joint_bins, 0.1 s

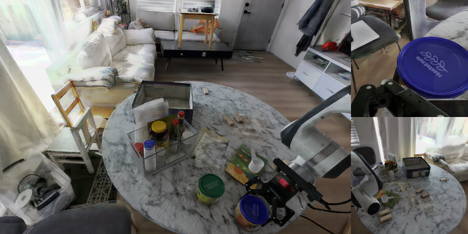R joints -14 27 -4 -144 79 111 9, 390 90 39, 16 90 -41, 98 -18 -1, 84. Camera 380 449 609, 58 -51 -63, -62 -78 6

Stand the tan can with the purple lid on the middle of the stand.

128 125 128 127 127 128 130 129
